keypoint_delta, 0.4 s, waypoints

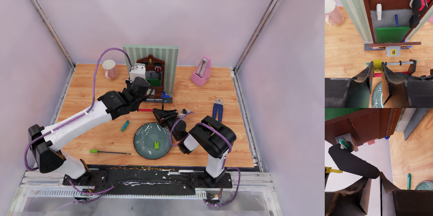R -15 788 441, -47 7 88, -2 100 -9, 13. L -90 636 467, 5 46 89, 100 3 -7, 14. Camera 917, 2 86 50, 100 -2 0

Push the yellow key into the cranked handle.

R499500499502513500502487502 L543514513480419528508421524
